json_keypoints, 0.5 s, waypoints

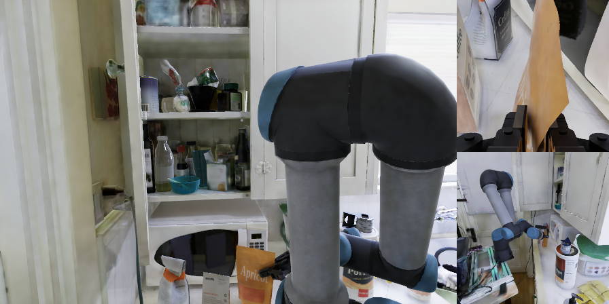R 384 -39 150, 70 51 -50, 59 -81 0, 10. Camera -148 424 609, 85 -52 -11, -53 -85 -1
{"arm": {"points": [300.1, -100.0, 209.9, 375.2, -26.7, 149.7, 393.1, -51.5, 149.6]}}

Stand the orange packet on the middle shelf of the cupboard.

{"arm": {"points": [316.9, -33.1, 396.2, 411.8, 7.5, 334.1, 418.0, -11.8, 334.2]}}
